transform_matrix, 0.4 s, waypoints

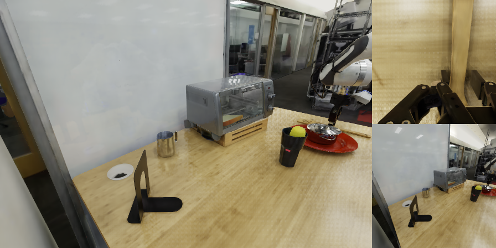R 486 -535 18, 1 -1 -100, -4 100 -1, 36. Camera 306 563 419, 71 -57 -41, -63 -77 -3
matrix: -0.999 -0.040 0.007 0.486 -0.040 0.999 -0.010 -0.535 -0.007 -0.011 -1.000 0.018; gripper: 0.036

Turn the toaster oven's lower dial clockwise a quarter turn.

matrix: -1.000 -0.014 0.000 0.490 -0.014 1.000 -0.005 -0.533 0.000 -0.005 -1.000 0.018; gripper: 0.042
